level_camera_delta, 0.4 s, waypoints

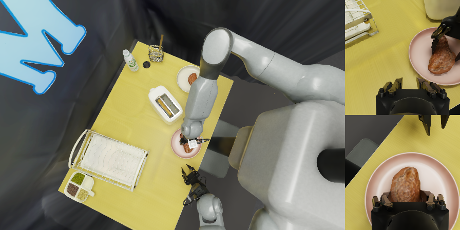R 105 927 -54, 6 96 -28, -97 0 -22, 69. L 74 873 -193, -33 86 39, 78 1 62, 35. Camera 953, 0 99 15, 100 0 0

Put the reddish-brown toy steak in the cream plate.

R499449498500500500494 L500500500500500500501
